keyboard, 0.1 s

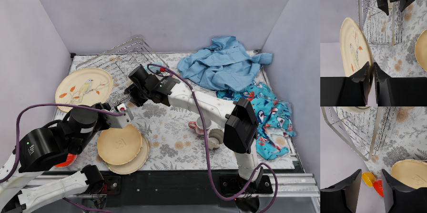R -141 658 452, -44 70 56, 52 71 -47, 34. L -214 529 321, 19 45 87, 33 81 -49, 7. Camera 849, -2 86 52, 100 2 0

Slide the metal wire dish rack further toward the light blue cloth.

R> a5 f6 w1 e1 L> a5 r5 w1 q1 x7
